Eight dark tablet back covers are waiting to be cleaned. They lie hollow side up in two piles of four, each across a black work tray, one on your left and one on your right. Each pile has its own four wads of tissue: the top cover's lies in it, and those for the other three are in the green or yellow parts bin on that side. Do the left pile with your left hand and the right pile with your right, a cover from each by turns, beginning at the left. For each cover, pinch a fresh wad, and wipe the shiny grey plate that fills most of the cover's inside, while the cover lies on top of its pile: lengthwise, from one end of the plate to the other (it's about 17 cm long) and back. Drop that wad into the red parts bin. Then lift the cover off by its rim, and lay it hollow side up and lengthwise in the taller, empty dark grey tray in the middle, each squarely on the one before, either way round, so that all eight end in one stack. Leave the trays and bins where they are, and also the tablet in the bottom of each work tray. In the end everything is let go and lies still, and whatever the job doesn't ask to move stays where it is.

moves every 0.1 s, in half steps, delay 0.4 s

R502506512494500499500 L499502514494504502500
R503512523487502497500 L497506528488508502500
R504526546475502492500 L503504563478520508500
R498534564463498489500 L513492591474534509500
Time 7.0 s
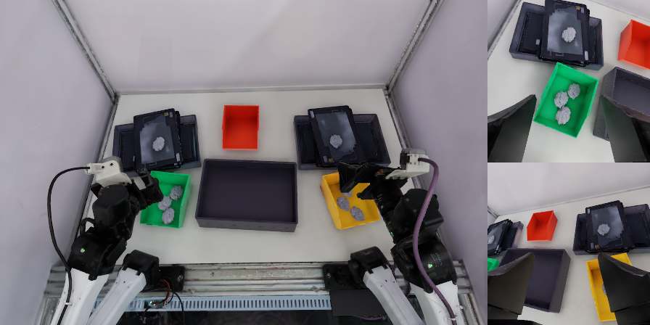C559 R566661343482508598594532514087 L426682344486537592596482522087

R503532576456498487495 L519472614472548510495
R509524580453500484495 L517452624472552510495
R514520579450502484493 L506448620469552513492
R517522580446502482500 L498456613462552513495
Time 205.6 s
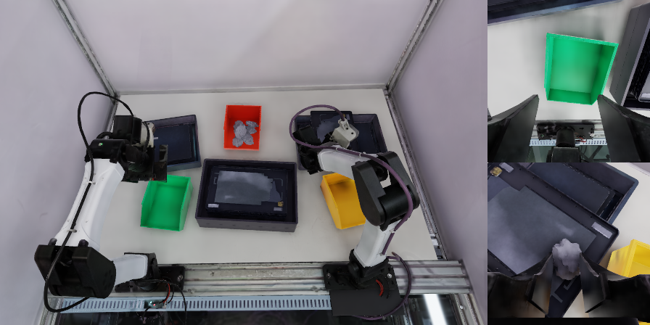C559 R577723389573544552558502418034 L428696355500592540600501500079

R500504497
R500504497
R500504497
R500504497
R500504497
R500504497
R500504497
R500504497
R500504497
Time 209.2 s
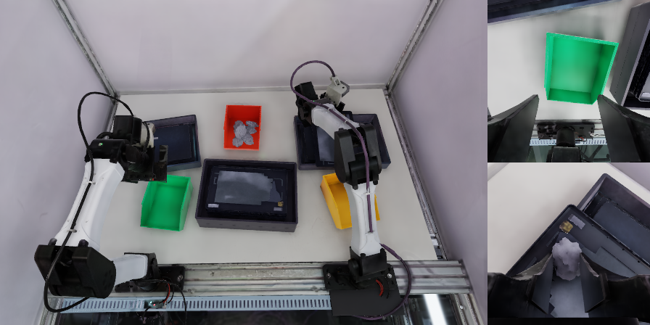C559 R581724429575547547559488420034 L428696355500592540600501500079

R491470448519502508490
R489470442516500507490
R486470442516502507490
R484470443518502506490
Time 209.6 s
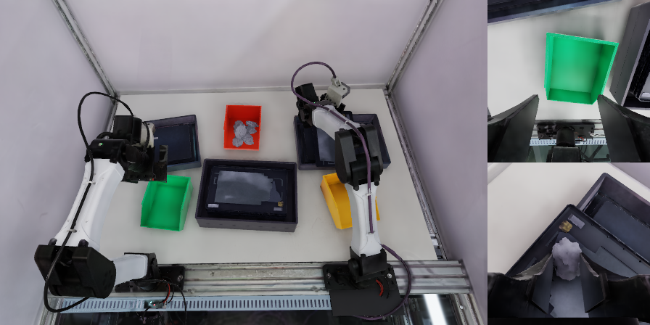C559 R582724426574546549558492419034 L428696355500592540600501500079

R483470444518502506490
R483470444518502506490
R484470443519502508490
R484468443521502506490
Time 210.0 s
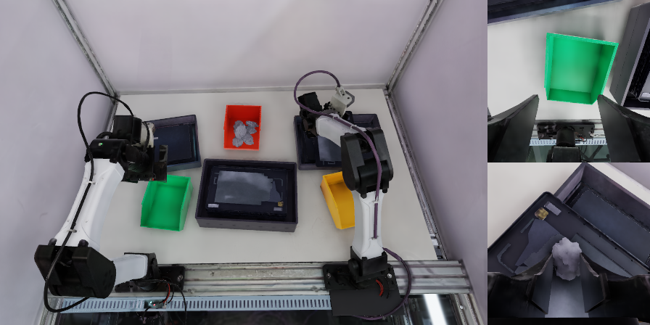C559 R582724416574547548558491419034 L428696355500592540600501500079

R486468442521504506490
R485468447521504506490
R487468456522504505490
R488468463522504505490
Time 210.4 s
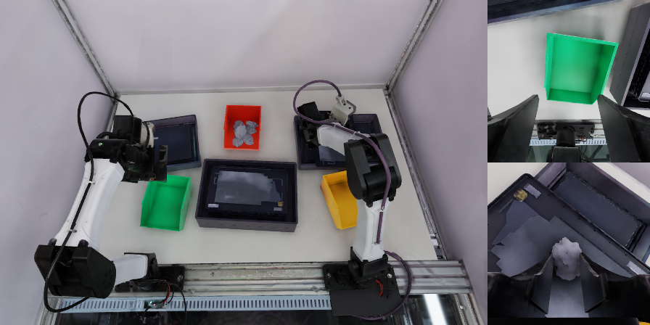C559 R581724406574547548559490420034 L428696355500592540600501500079

R490468472522504505490
R491468479521504506490
R491468486521504506490
R493468488522504505490
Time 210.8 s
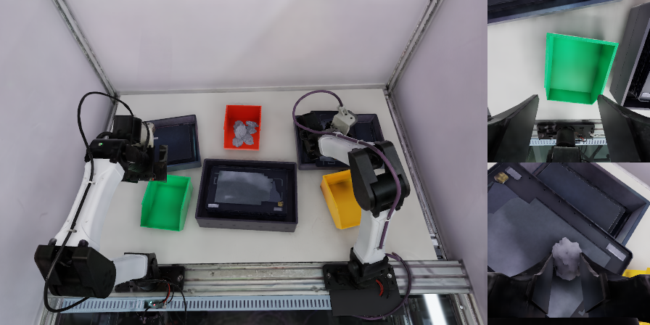C559 R580724396573548549559490420034 L428696355500592540600501500079

R491468489522504505490
R491468495522504505490
R492468496522504505490
R492468496522504505490
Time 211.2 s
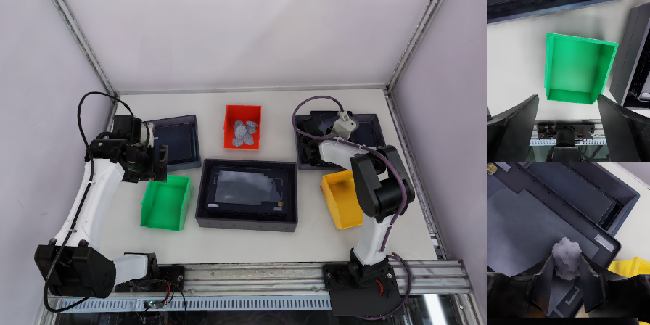C559 R580724392573548549559490420034 L428696355500592540600501500079

R492468499522504505490
R491468502519504505490
R491468508521504503490
R492468509521504503490
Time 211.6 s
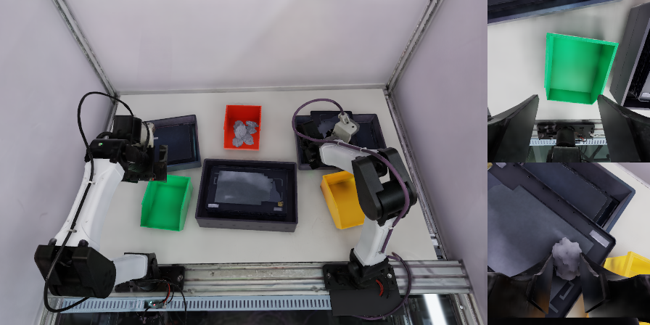C559 R580724390573548549559491420034 L428696355500592540600501500079

R500500500500500500490
hold
hold
hold
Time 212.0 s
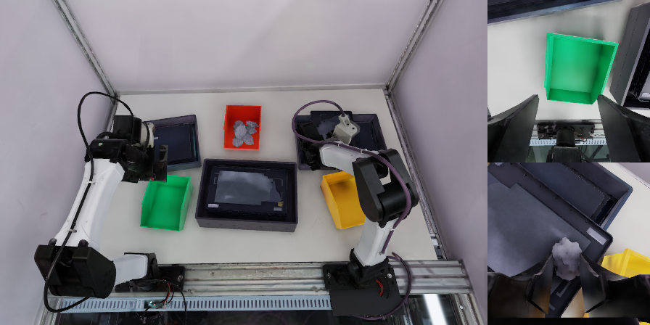C559 R580724389574548548559491420034 L428696355500592540600501500079

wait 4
R499484508503500500490
R497468515506500501490
R495432532509500498490
R494398552516498497490
R483372574524494501490
R477360582530492501490
R456368585529480504490
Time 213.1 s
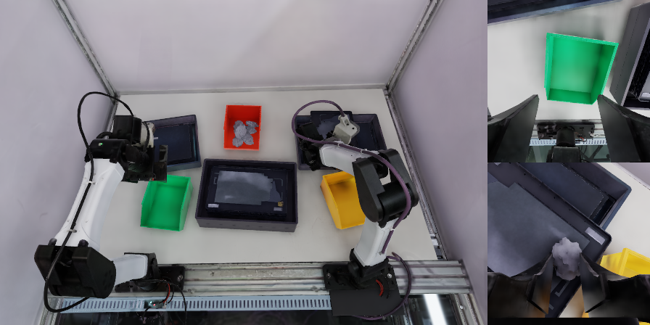C559 R581723388574548547559487420033 L428696355500592540600501500079

R437376591530468509490
R402390589525448511490
R370396591523432515490
R332396589520414518490
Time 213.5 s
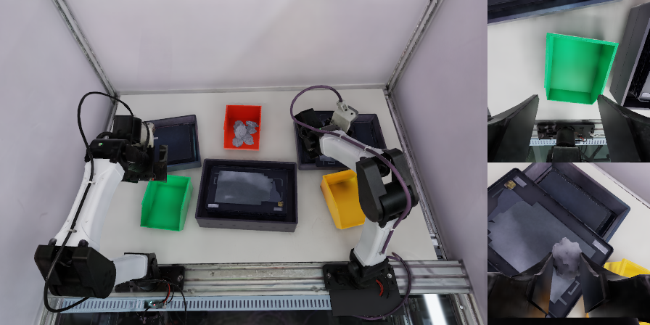C559 R578710397572546552562490423033 L428696355500592540600501500079

R309392585515402519490
R298390579512394518490
R292388575511390520490
R294394571510390518490
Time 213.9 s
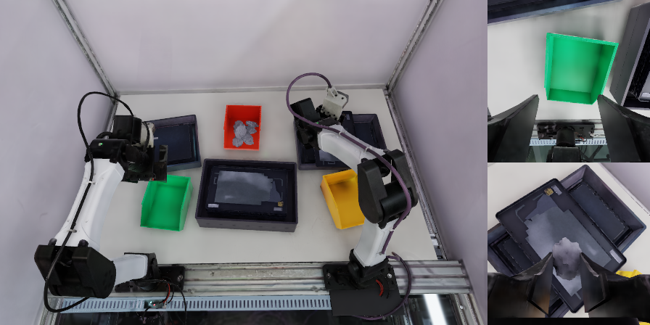C559 R562705405552550570583489446033 L428696355500592540600501500079

R295406566506390516490
R303424566507400515490
R313436566509408514490
R330468570514426514490
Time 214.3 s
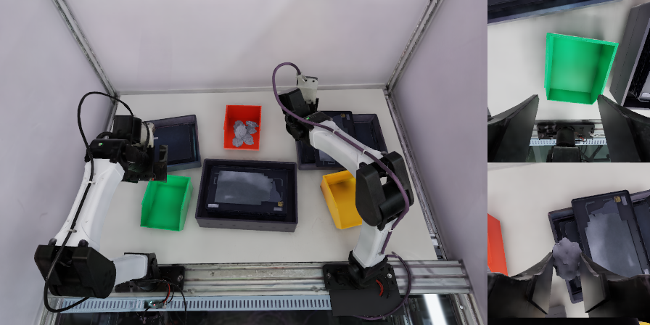C559 R539695412516554582599493486033 L428696355500592540600501500079

R344494575517442514490
R366530561515460511490
R383546550512472511490
R409530534512482511490
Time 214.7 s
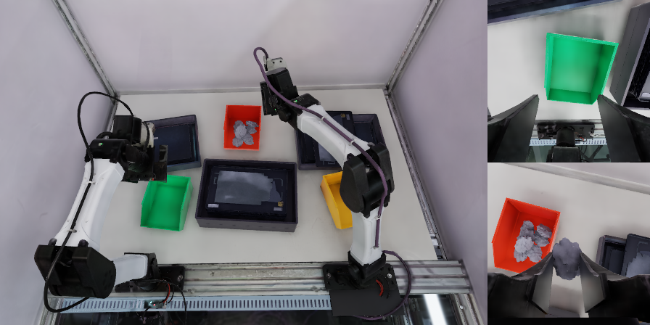C559 R515691422479557579596498527033 L428696355500592540600501500079

R425500531517488514490
R443456534522492518522
R454428538527494520522
R458418540528496521520
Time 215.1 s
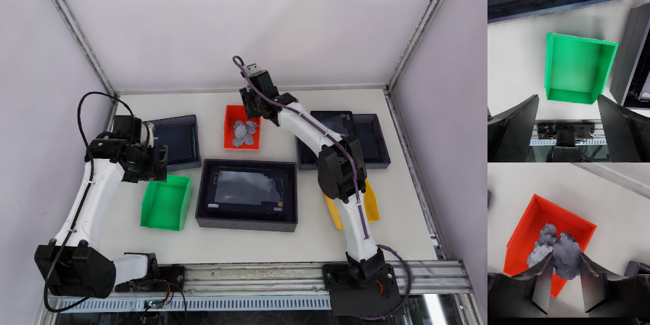C559 R501709426470564570591497541033 L428696355500592540600501500079

R462422536528496521500
R463430533527496520500
R464432532525496518500
R467436530522496518500
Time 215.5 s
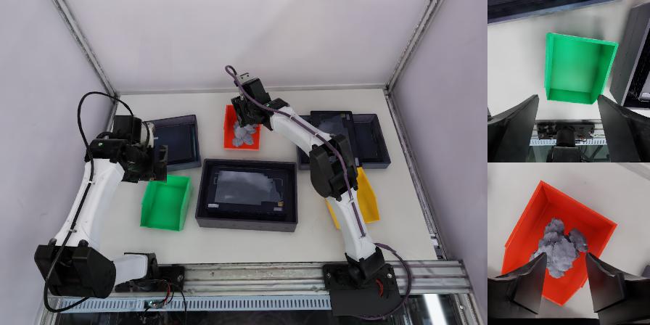C559 R499713426469565569590497543054 L428696355500592540600501500079

R472442526521496516500
R478454521516496513500
R486470514512498508500
R494480508507500505500
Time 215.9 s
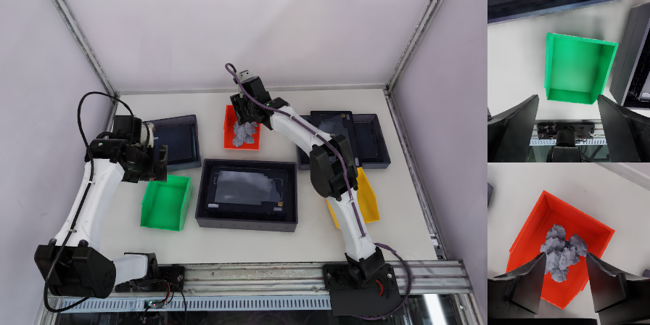C559 R497709428466561572590498544054 L428696355500592540600501500079

R497486505
R500492500
R502494499
hold
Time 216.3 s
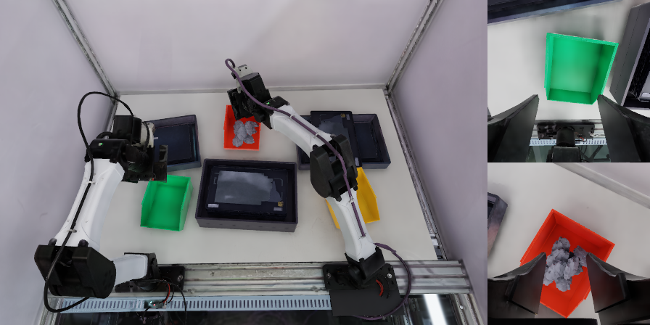C559 R494705430463555575589500545054 L428696355500592540600501500079

hold
hold
hold
hold
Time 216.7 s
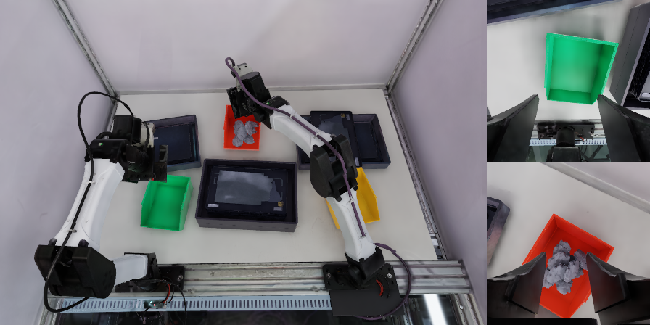C559 R494705431463554575589500545054 L428696355500592540600501500079

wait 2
R512484495
R522468492
R548436483
R576400476497502500500
R610404466487510497500
R640432462475518495500
R664498453457528489500
R674558444439536486500
R677594435428540485494
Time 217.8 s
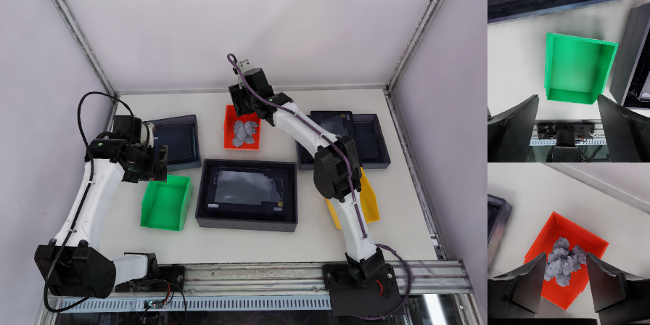C559 R499694428463554575590500544054 L428696355500592540600501500079

R678602426422544484494
R678594423423546486492
R677590422425546487500
R655614427423540488500
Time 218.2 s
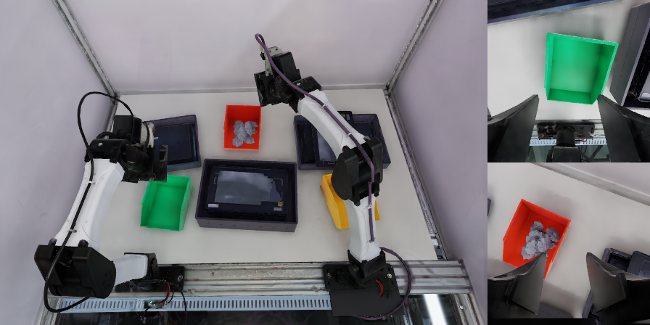C559 R524692424477568569595502530053 L428696355500592540600501500079

R635638428423536488500
R587644439431524492500
R548636448442514496500
R517612460457508499500
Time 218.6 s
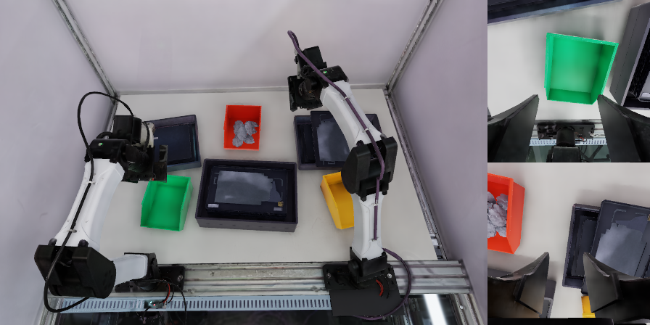C559 R550697417494585552600502508046 L428696355500592540600501500079

R501594470469504500500
R495574475477504501500
R490570475480504501500
R487570475480504501500
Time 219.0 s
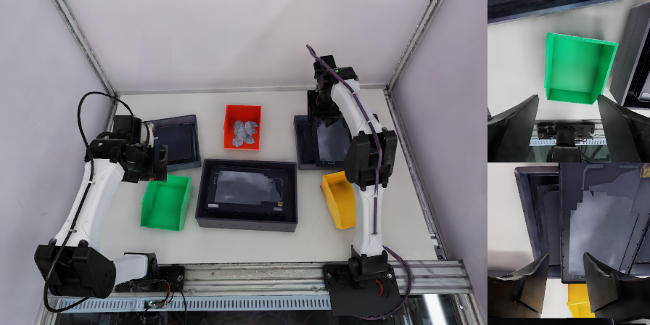C559 R561715412501596528600499498046 L428696355500592540600501500079

R484572474482504500500
R488564476483504501500
R495558478482504500500
R499550480484504500500
